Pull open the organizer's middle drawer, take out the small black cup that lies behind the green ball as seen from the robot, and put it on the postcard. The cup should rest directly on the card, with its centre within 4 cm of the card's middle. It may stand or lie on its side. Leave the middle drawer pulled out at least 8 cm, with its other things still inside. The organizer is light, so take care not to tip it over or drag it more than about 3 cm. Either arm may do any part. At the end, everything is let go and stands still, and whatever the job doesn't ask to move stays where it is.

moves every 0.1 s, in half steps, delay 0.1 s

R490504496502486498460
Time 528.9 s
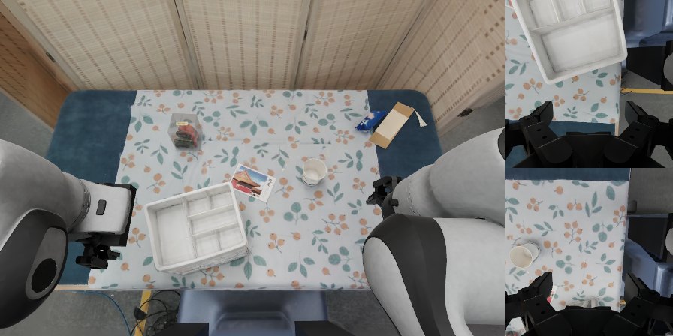C567 R561638277498600501499501400085e562555158 L434640274497600500500500400085e437555155

R482508491502472498460
R463516482504442494462
R449524473506418492471
R442532465508402490479
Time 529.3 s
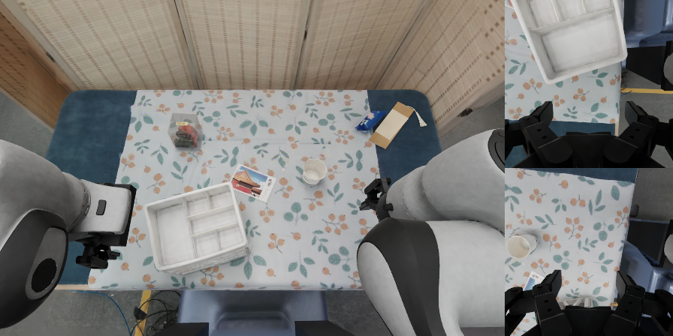C567 R556639276499600501520501402056e565556157 L434640274497600500500500400085e437555155

R438536463511394489488
R438536463511392489500
R440536465511390487500
R440536465511390487500
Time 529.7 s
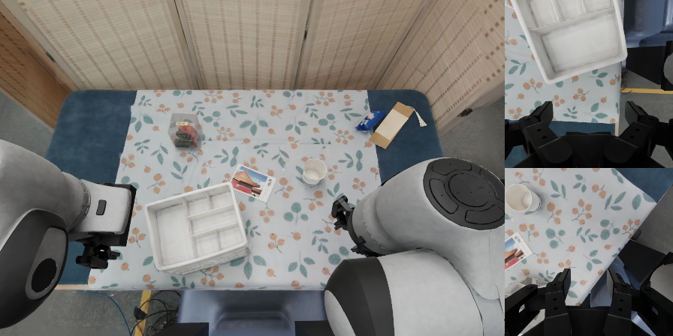C567 R547642272502600504562501421044e571558154 L434640274497600500500500400085e437555155

R440536467509388486500
R440536467507388486500
R439536469505388484500
R439536469505388484500
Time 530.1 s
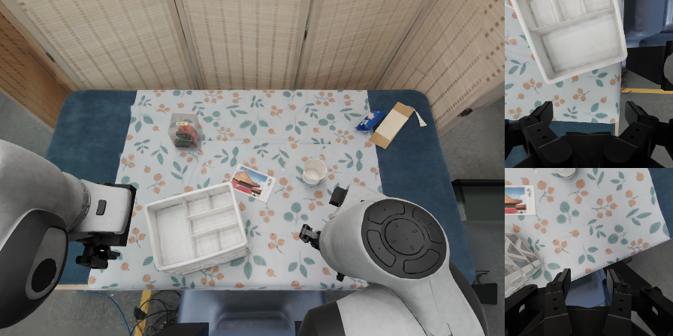C567 R537646267506599509594497466044e580561153 L434640274497600500500500400085e437555155

R439536471503390482500
R439536471501390482500
R439536471501390480500
R437538473499388480500
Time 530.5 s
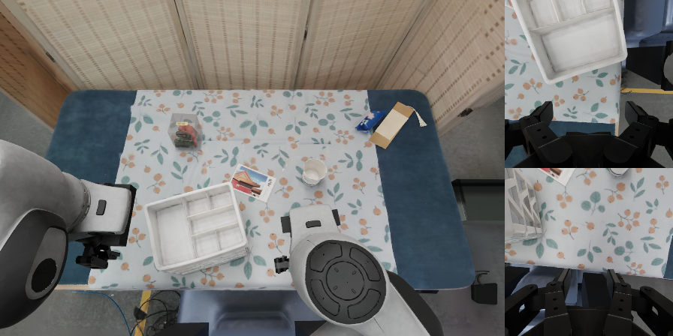C567 R528650262509599514597488519044e587561157 L434640274497600500500500400085e437555155

R435538475497388478500
R435540475495390476500
R435542477495390474500
R435542479493390474500
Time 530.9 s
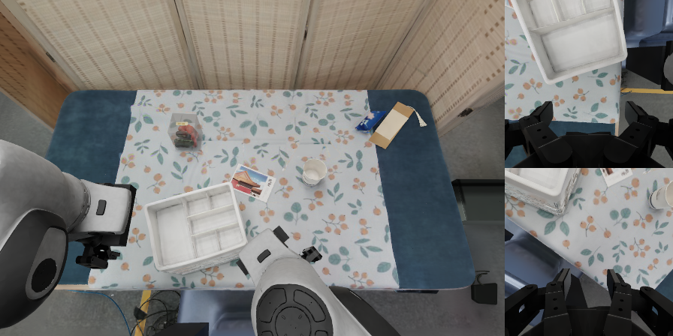C567 R518654257511598519571479567044e592560163 L434640274497600500500500400085e437555155

R433542479493390472500
R433542479491392470500
R431540481491392470500
R429538484492392468500
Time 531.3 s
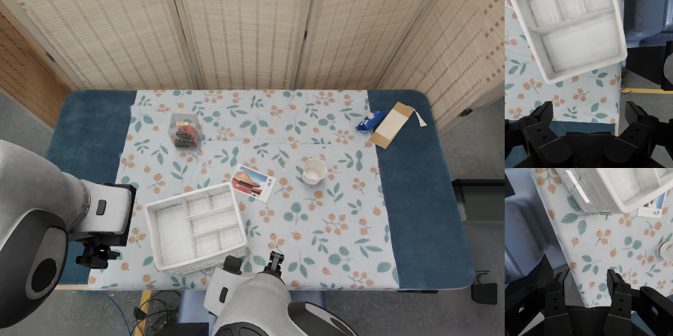C567 R508659252514596524516474595044e591555174 L434640274497600500500500400085e437555155

R426538488490392467500
R426538490490394465500e430462589
R424540492490394465500
R424540496490394465500
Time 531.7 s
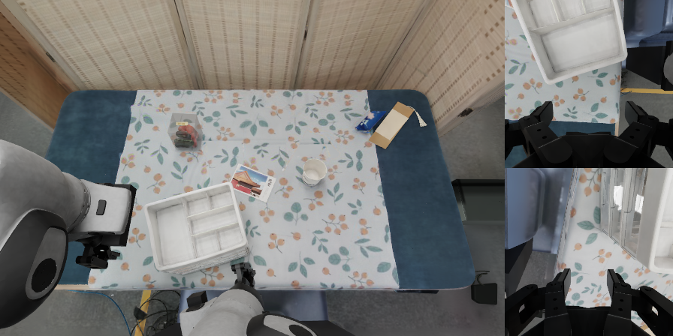C567 R498663248515595528461479590044e585551184 L434640274497600500500500400085e437555155

R422542498490394463500
R422544502490394463500
R422546504492394462500
R422548508492396462500
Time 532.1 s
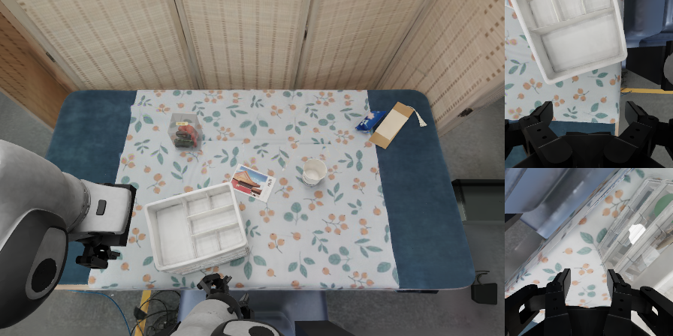C567 R488667247515594532418493557044e575548192 L434640274497600500500500400085e437555155

R421550512494396462500
R423552516494396464500
R423554520494398464500
R435548519495414470500
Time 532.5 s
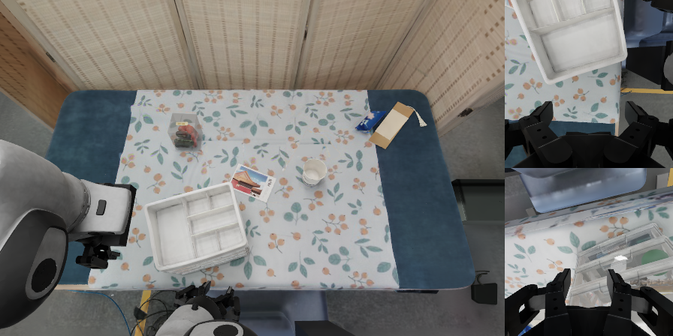C567 R480672247513592537402508516044e565547196 L434640274497600500500500400085e437555155

R447542519497430474500
R463532516499456484500
R477522511498474490500
R486514509500486494500
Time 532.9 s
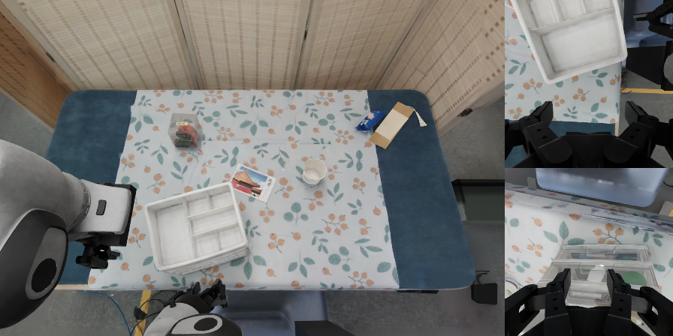C567 R473677249512591539403519484044e556547199 L434640274497600500500500400085e437555155

R490510507500490498500
R490508505500494498500
R492508506
R494508504
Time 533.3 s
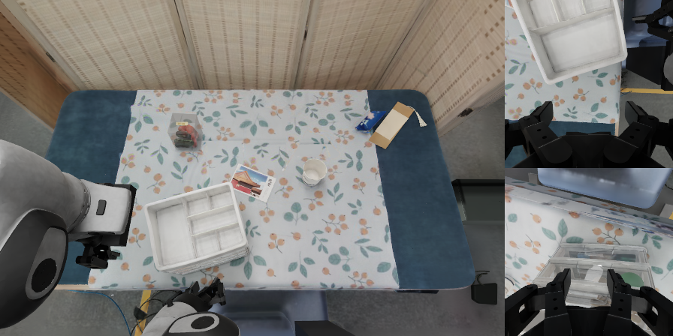C567 R473677249512591540404521481044e554547200 L434640274497600500500500400085e437555155

R494508504
R496506502
hold
hold
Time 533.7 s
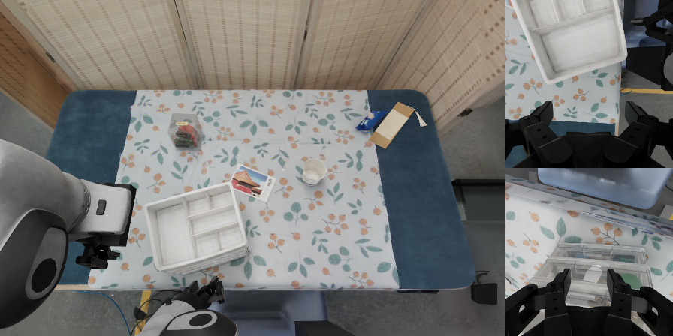C567 R472678250512591540404521480044e553547200 L434640274497600500500500400085e437555155

hold
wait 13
R502510500498500500495
R502522500494498498495
R500552498488498497500
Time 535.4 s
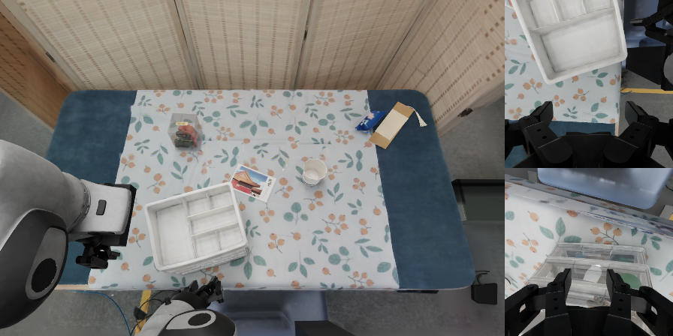C567 R472678250512591540404521480039e551547201 L434640274497600500500500400085e437555155

R500582498484496495500
R504606496482494497500
R508618494482494499500
R508592496486496499500
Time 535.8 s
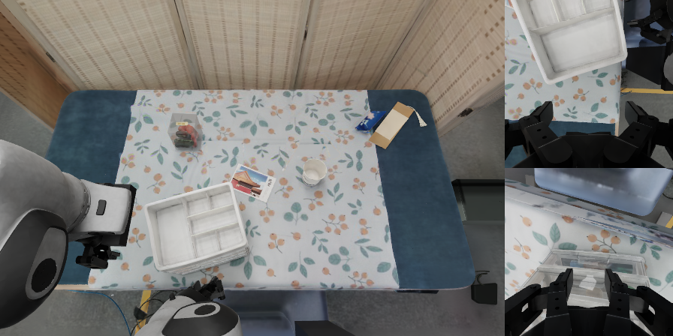C567 R472686249511593535405520476039e547548203 L434640274497600500500500400085e437555155

R514572503496494508500
R516554507503492518500
R517536511513492527500
R522524509518496531500
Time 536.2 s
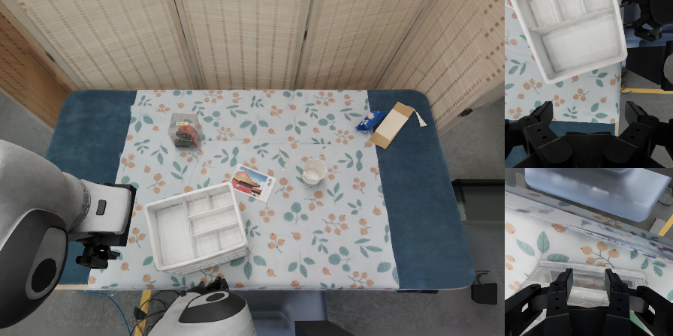C567 R472696250504594535406515471039e539550206 L434640274497600500500500400085e437555155

R517516511523500529500
R507510512527502529500
R497508522527504525500
R491510530529504523500
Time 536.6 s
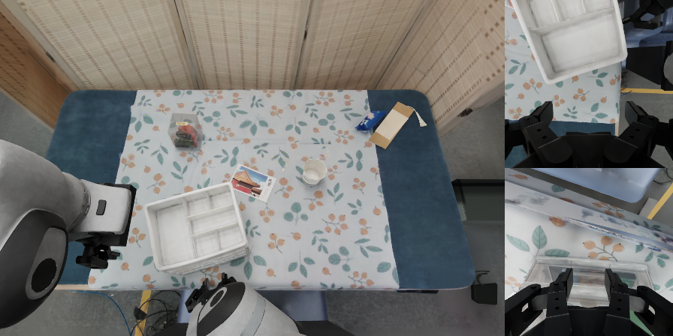C567 R475698252489588546405505469039e540550207 L434640274497600500500500400085e437555155

R491510530523506515500
R485512529516506509500
R479512529510504504500
R478512531506504502500
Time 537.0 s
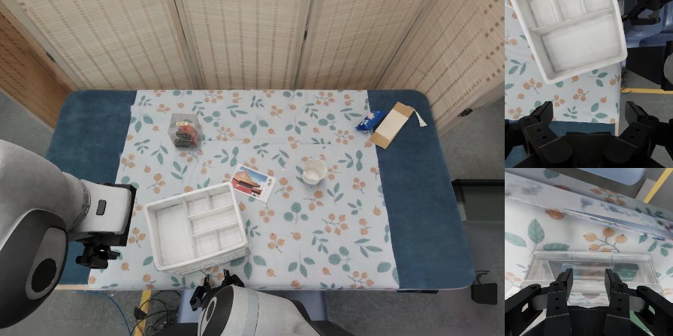C567 R476698254483583554405500469039e539551208 L434640274497600500500500400085e437555155

R480514533506504502500
R487514529506504502500
R489516529
R491516530
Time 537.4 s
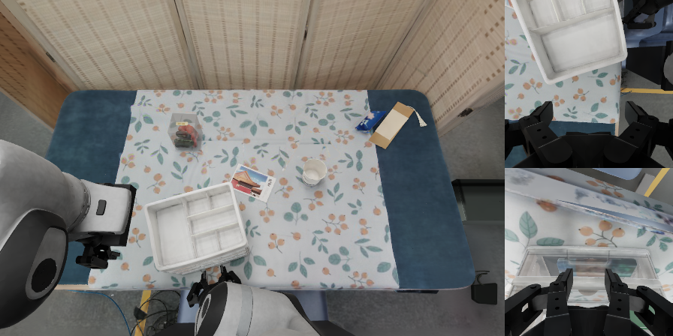C567 R473699256482582555405500469039e536551208 L434640274497600500500500400085e437555155

R493516530
R493514526
R495512522
R495512518
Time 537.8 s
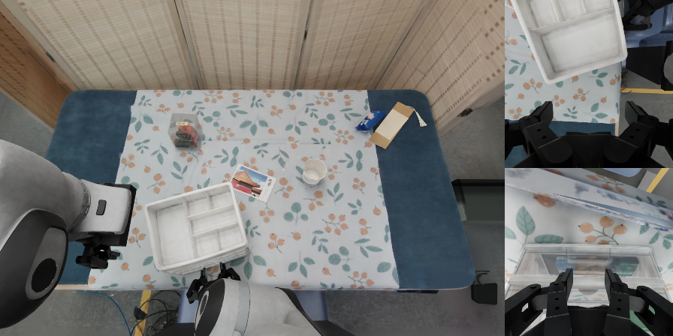C567 R473699258482581555405500469039e535552209 L434640274497600500500500400085e437555155

R495510516
R495510514
R495510514
R495510512
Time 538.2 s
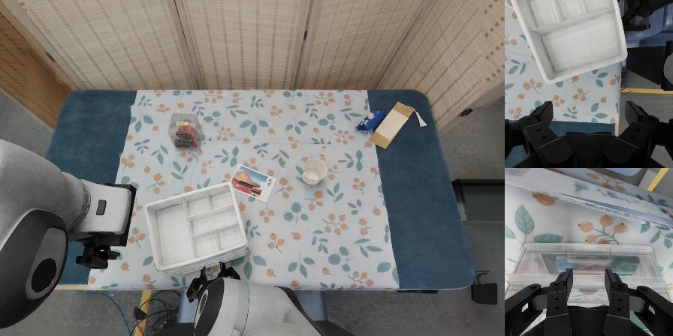C567 R473700259482581556405500470039e534552209 L434640274497600500500500400085e437555155

R498508510
R498504504
hold
hold
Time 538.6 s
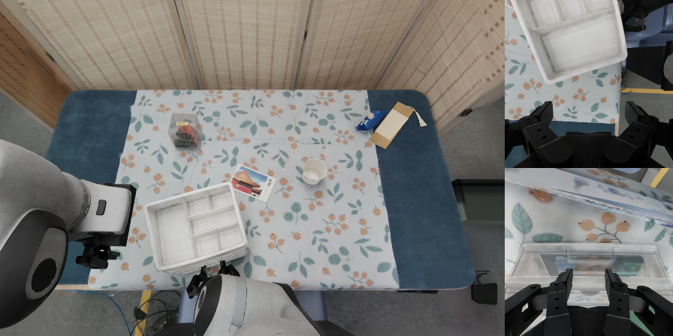C567 R473701261483581556404500471039e532553210 L434640274497600500500500400085e437555155

R498496498
hold
hold
hold
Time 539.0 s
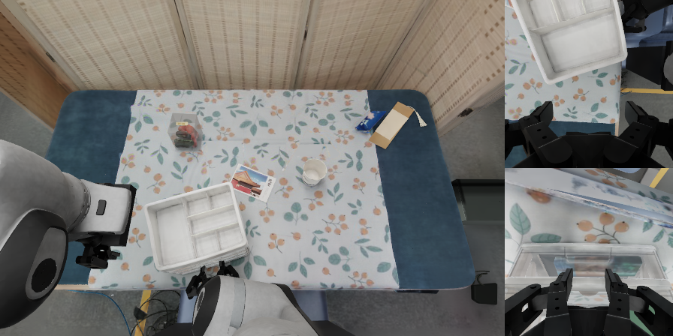C567 R472701260483581556404500471039e532553210 L434640274497600500500500400085e437555155

hold
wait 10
R504500498
R504504502498500498509
R504506504498500498509
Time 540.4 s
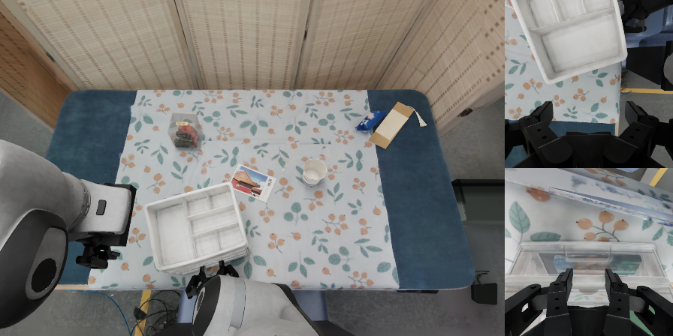C567 R472701261483581556404500471040e532553210 L434640274497600500500500400085e437555155

R504506504498500498507
R502506504
R502506504498498498506
R502506504498498498506
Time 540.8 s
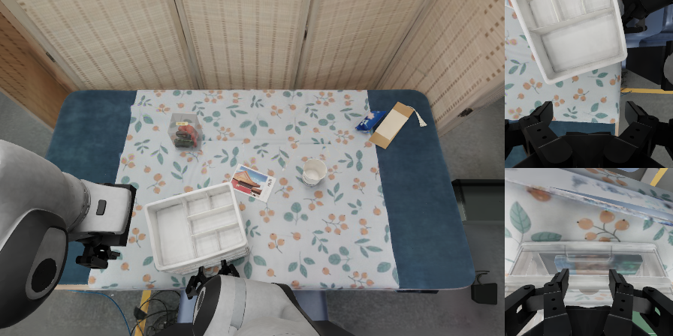C567 R472701261483581556404500471049e532553210 L434640274497600500500500400085e437555155

R502506504
R500504502
R500504502
R498504502
R498504502
R498504502
R498504502
R498504502
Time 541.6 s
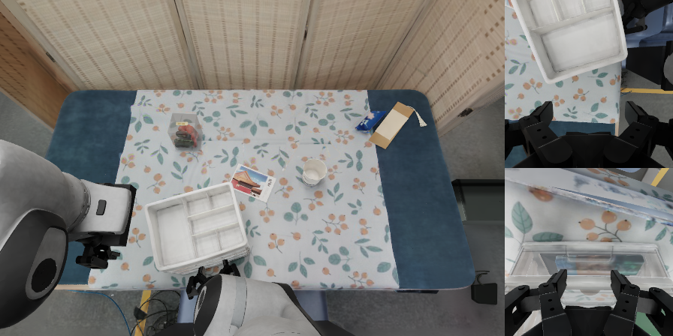C567 R473701261483581556404500471053e532553210 L434640274497600500500500400085e437555155

R498504500
R498504500
R498504500
hold
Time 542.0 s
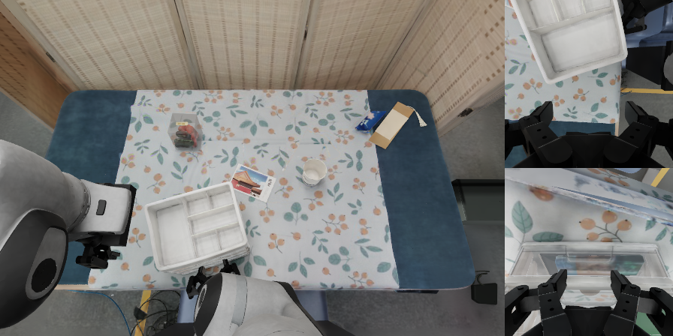C567 R473701261483581556404500471053e532553210 L434640274497600500500500400085e437555155

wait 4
R500502492
R503502486
R507502470
R512502453
R522502429
R529502407
R534500390
R535492392504506504500
R532482425508510506500
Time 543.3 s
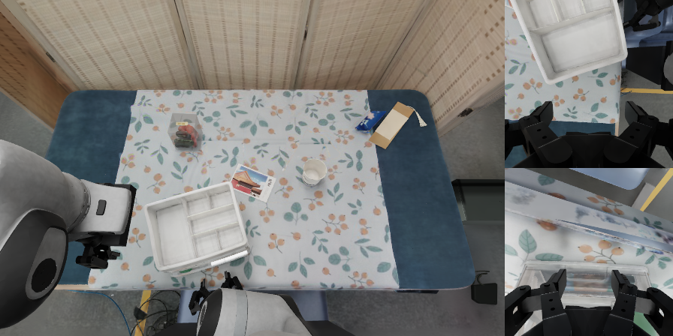C567 R475704248483583552406502466054e533552208 L434640274497600500500500400085e437555155

R531476441508510506500
R532474452508512506500
R532474456508512506500
R528474463508512506500
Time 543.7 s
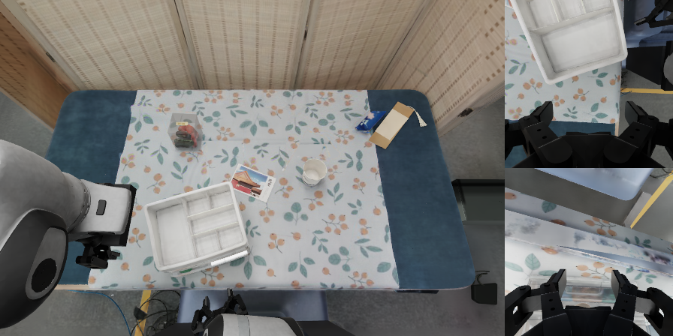C567 R477704240483583552406502466054e535551205 L434640274497600500500500400085e437555155

R528476467508510506500
R525476473508510508500
R525478475508510506500
R525478477508512506500
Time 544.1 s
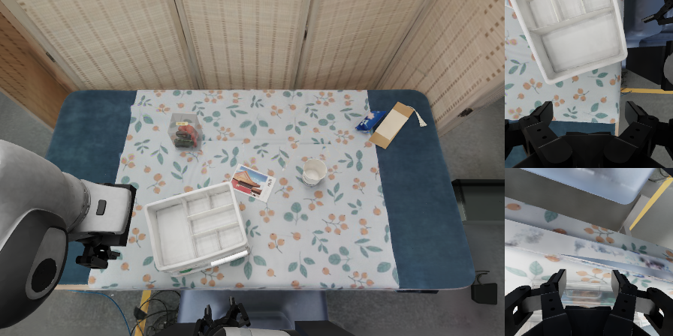C567 R478704236483583552406502466054e537551203 L434640274497600500500500400085e437555155

R523480479508512506500
R523480481508510506500
R523480481508510506500
R523480485508510506500
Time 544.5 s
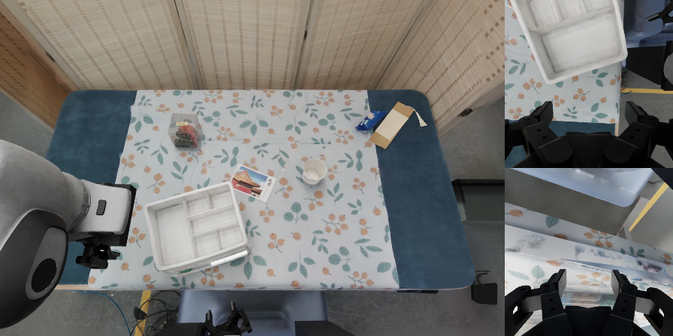C567 R479704233483583552406502466054e537550202 L434640274497600500500500400085e437555155

R521480489508512506500
R520480495508512508500
R518480497508512506500
R518480499508510506500
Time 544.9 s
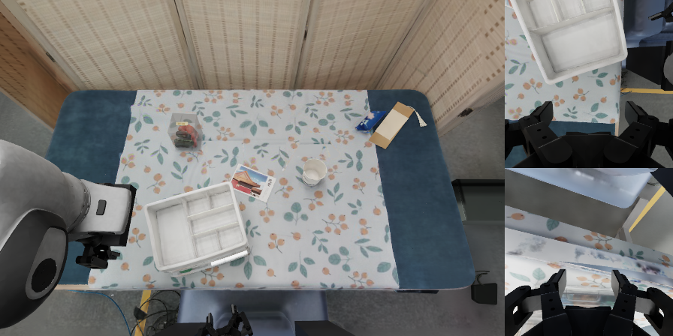C567 R480704231483583552406502466054e538550202 L434640274497600500500500400085e437555155

R518480499508510506494
R516482497506508506494
R512484497504506504500
R506490500
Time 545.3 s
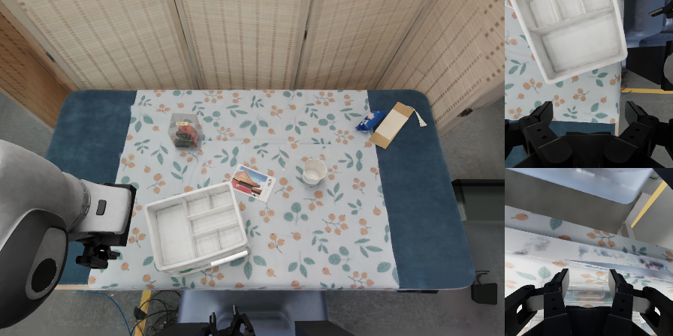C567 R482702231483582555405501470048e540549201 L434640274497600500500500400085e437555155

R500496502
R498500502
R498504502
R498506502
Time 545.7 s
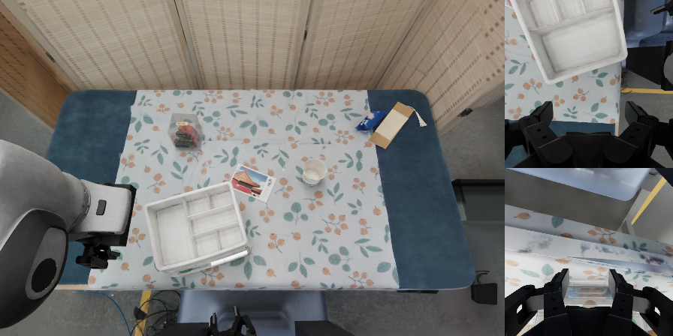C567 R482700231483581556404500471048e543549200 L434640274497600500500500400085e437555155

R498506502
R498506502
R498506502
R498506502
R498506502
R498504502
R496504502
R496502502
hold
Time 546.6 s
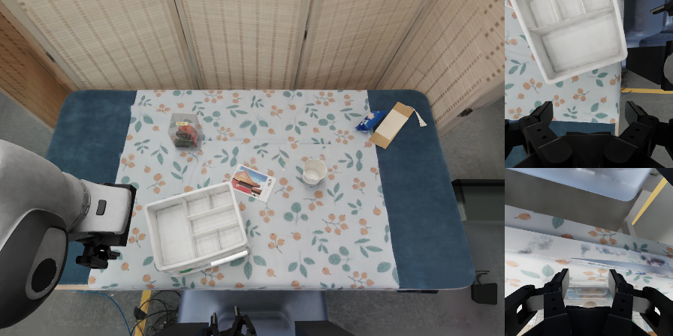C567 R482701231483581556404500471048e542549200 L434640274497600500500500400085e437555155

hold
hold
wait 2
R498498510500500500491
R495498520500500500491
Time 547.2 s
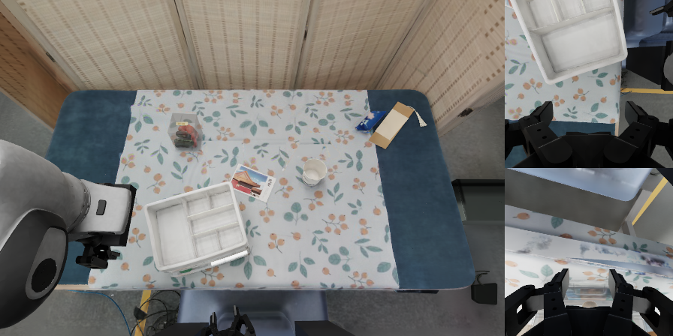C567 R482701231483581556404500471047e542549201 L434640274497600500500500400085e437555155

R488498545500500500494
R481498567
R474498585494498498500
R472502587490498494500
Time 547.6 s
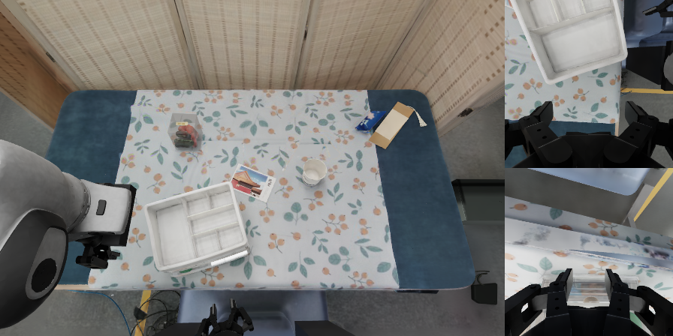C567 R480700237484580557404501472039e541549202 L434640274497600500500500400085e437555155

R477504567490498494500
R479504557490498494500
R482508543488498493500
R482508535488498493500
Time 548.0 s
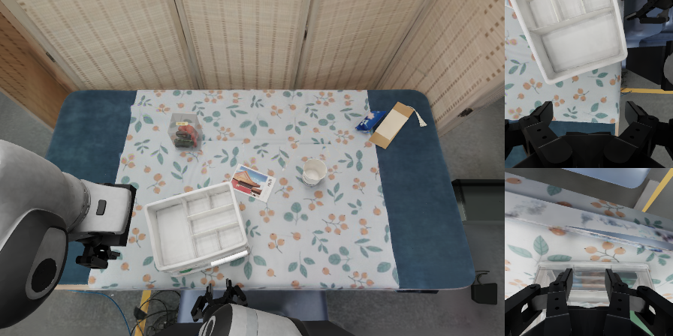C567 R477700250487583555404503473039e538550206 L434640274497600500500500400085e437555155

R484506533488498495500
R487506527492498498500
R489506521492498498500
R491506516494500500500
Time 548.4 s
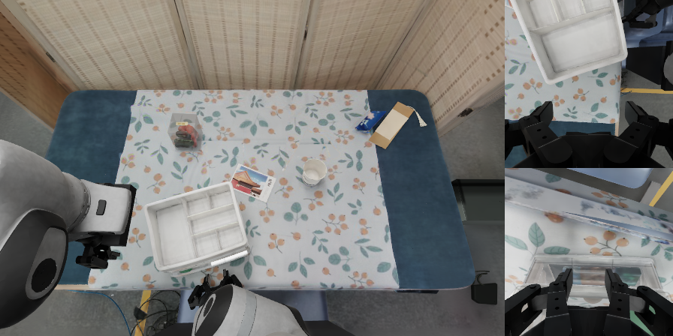C567 R475700254489584552404504472039e536551208 L434640274497600500500500400085e437555155

R491506514
R491504514
R491504514
R493504512
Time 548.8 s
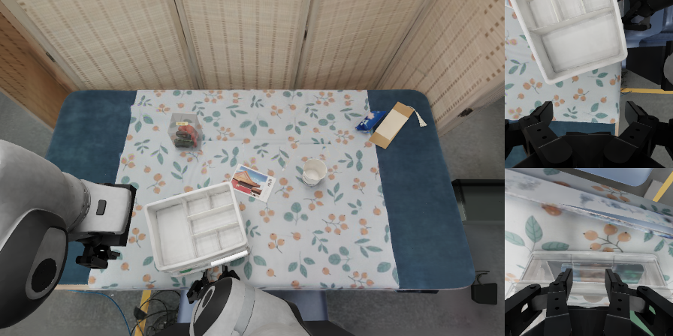C567 R474700257489585552404504473039e535552209 L434640274497600500500500400085e437555155

R494502506
R496502502
R496502498
R498502496
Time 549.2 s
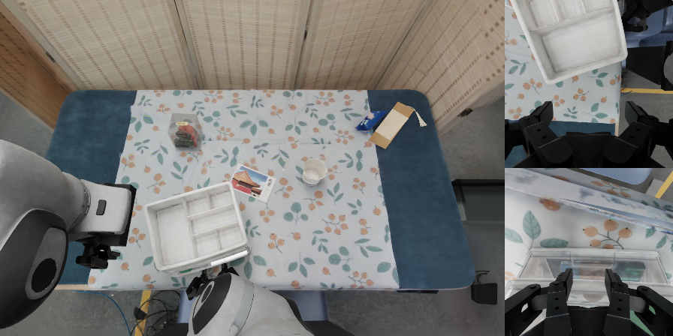C567 R474701259489585552404504473039e534552210 L434640274497600500500500400085e437555155

R498502496
hold
hold
hold
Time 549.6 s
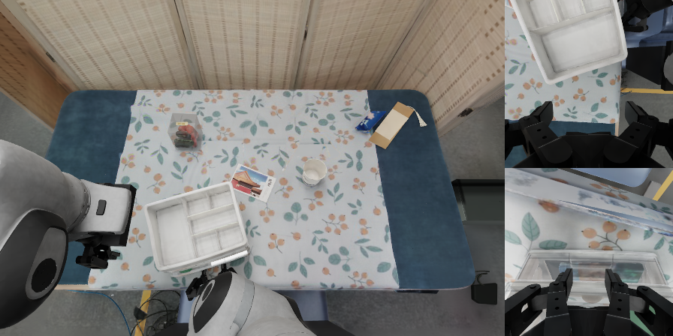C567 R474701258489586551404504472039e534552210 L434640274497600500500500400085e437555155

hold
hold
hold
R498502502500498500508
R498506504500500500508
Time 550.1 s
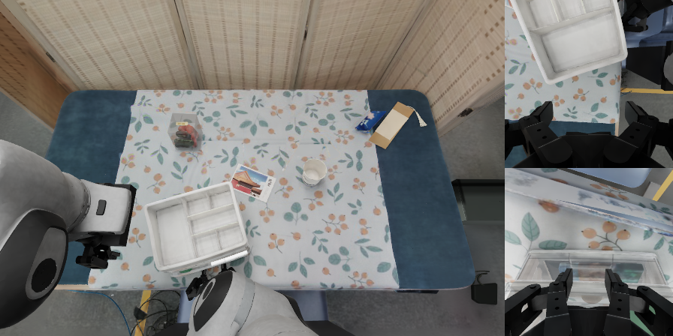C567 R474701258489586550404503472040e534552210 L434640274497600500500500400085e437555155

R498506504500500500506
R498504504
R498502502500500500507
R498502502500500500507
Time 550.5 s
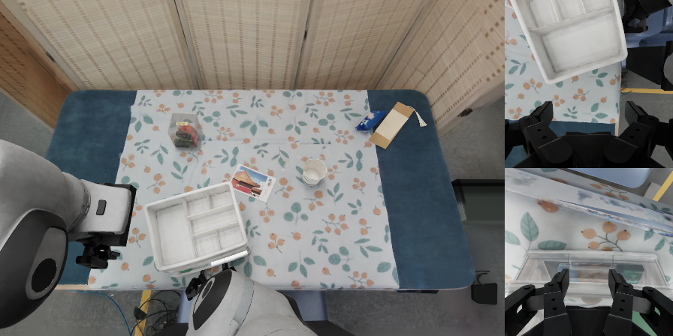C567 R473701259489586550404504472048e533553210 L434640274497600500500500400085e437555155

R500500502500500500505
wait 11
R502500494
R505500488
R509500474
R514500459
R521500437
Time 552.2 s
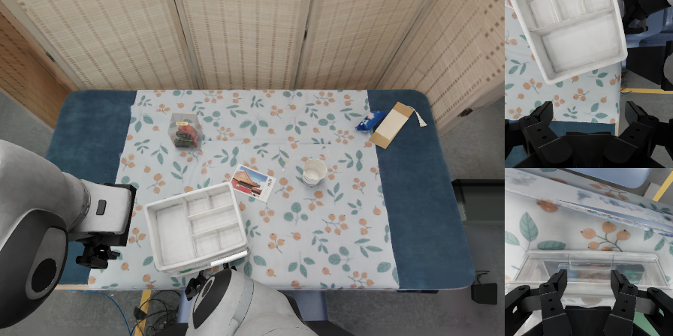C567 R473702259489586550404504472053e533553210 L434640274497600500500500400085e437555155

R526500417
R531498401
R533500396
R528500415
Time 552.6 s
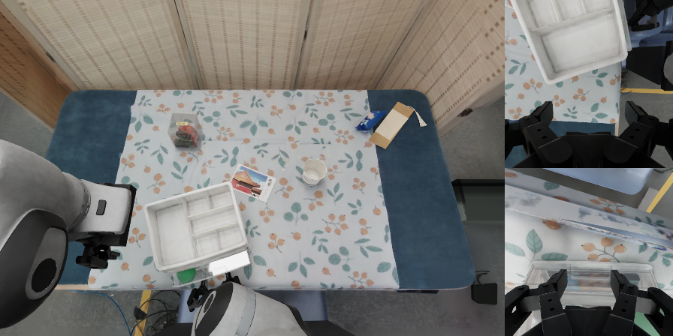C567 R476702251489586549404503472053e535552208 L434640274497600500500500400085e437555155

R526498421
R523498431
R521500435
R519500445
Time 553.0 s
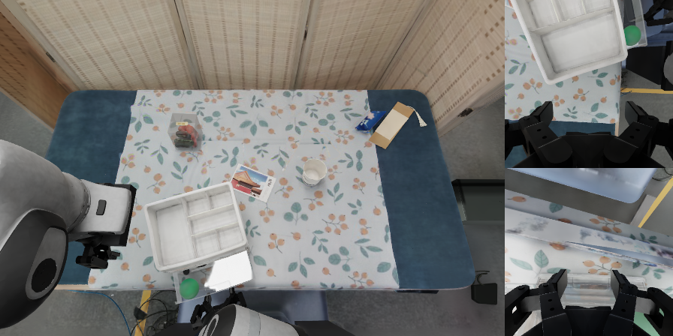C567 R479702242489586549404503472053e539550205 L434640274497600500500500400085e437555155

R516500451
R514498455
R514498459
R514498461
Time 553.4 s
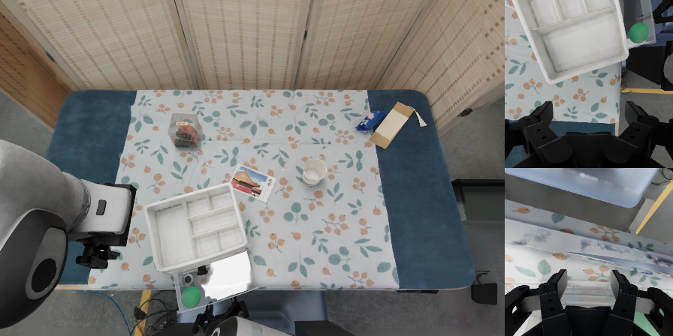C567 R480702237489587549404504472053e540550204 L434640274497600500500500400085e437555155

R512496465
R512496465
R512496465
R512496469
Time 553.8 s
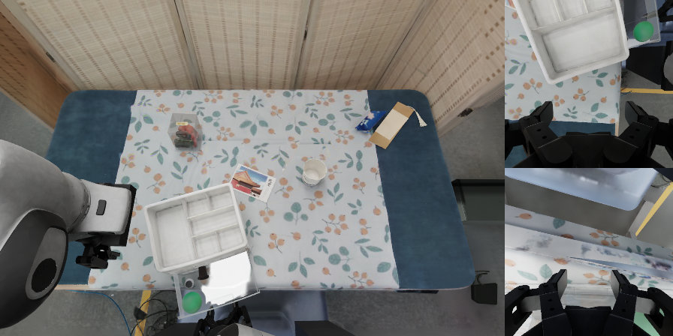C567 R481702235489587549404504472053e541549203 L434640274497600500500500400085e437555155

R509496472
R509496478
R507496480
R507496482
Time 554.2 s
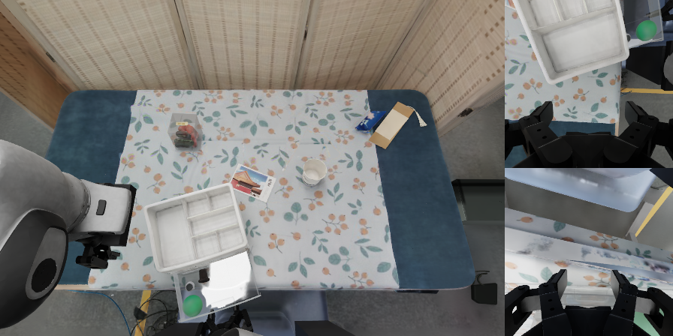C567 R481702233489587549404504472053e541549203 L434640274497600500500500400085e437555155

R507496482504500500495
R507496484504500500495
R504496490502500500495
R504496498
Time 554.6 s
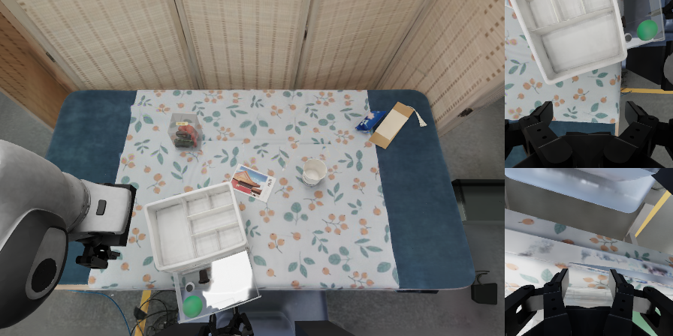C567 R482702231489586550405505471048e541549202 L434640274497600500500500400085e437555155

R502494506
R502496508
R500500500500500500500
R500500500
